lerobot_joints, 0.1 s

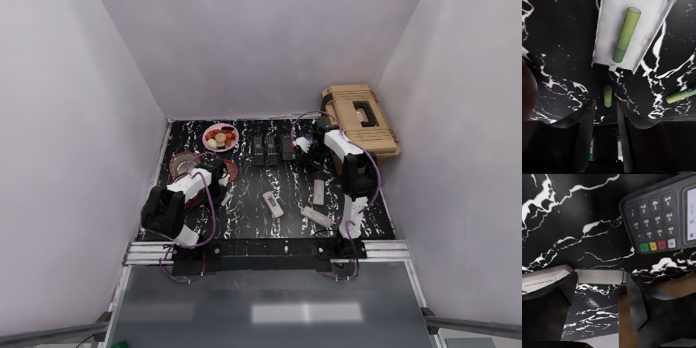R joints 10 117 93 -59 -10 -54, 392 -238 57, 9 17 -98, 90 -43 1, 61. L joints -19 88 51 -56 -1 0, 184 243 32, -4 2 -100, -31 -95 -1, 28. Camera -179 32 952, 50 0 -86, -1 -100 0
{"right_j1.pos": 9.9, "right_j2.pos": 116.7, "right_j3.pos": 93.0, "right_j4.pos": -59.2, "right_j5.pos": -9.7, "right_j6.pos": -53.6, "right_grip.pos": 66, "left_j1.pos": -18.7, "left_j2.pos": 88.2, "left_j3.pos": 51.0, "left_j4.pos": -56.0, "left_j5.pos": -0.7, "left_j6.pos": -0.2, "left_grip.pos": 31}

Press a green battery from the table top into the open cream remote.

{"right_j1.pos": 9.1, "right_j2.pos": 117.7, "right_j3.pos": 92.4, "right_j4.pos": -57.3, "right_j5.pos": -10.6, "right_j6.pos": -52.7, "right_grip.pos": 60, "left_j1.pos": -18.8, "left_j2.pos": 87.9, "left_j3.pos": 50.8, "left_j4.pos": -55.9, "left_j5.pos": -0.3, "left_j6.pos": -0.5, "left_grip.pos": 31}
